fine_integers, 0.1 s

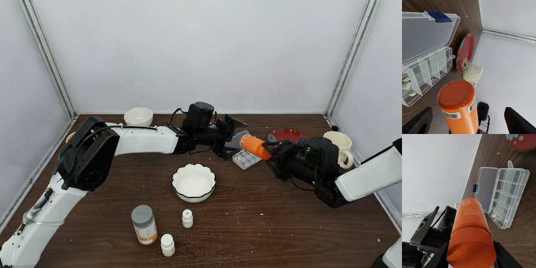R 374 -208 113, 80 53 -27, -15 -26 -95, 50. L 441 -131 117, 39 -85 -35, 32 -24 92, 85. Camera -193 -8 648, 78 1 -63, 1 -100 0
37378,-20813,11348,-17486,7908,-7696,5010,44082,-13072,11669,18424,5914,1607,8522

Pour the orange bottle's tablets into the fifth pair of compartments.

30911,-23212,13579,-20329,5554,-7072,824,47365,-10108,11492,18244,6584,2208,8630
